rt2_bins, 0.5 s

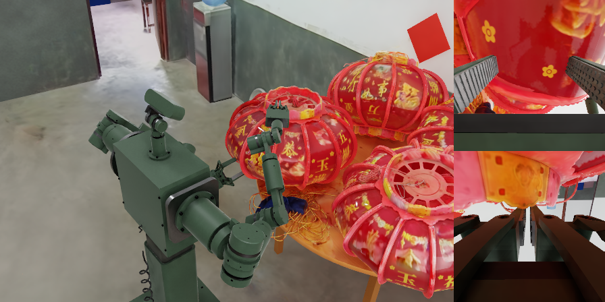R 732 160 431, 71 69 -13, -70 71 0, 5. L 578 221 134, 85 -33 41, -38 16 91, 85. Base. Head 0 34. Camera -455 -984 1298, 51 65 -56, 79 -62 0

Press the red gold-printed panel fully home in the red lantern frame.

0 128 128 126 128 128 129 237 128 127 128 128 129 128 0 128 128 128 128 128
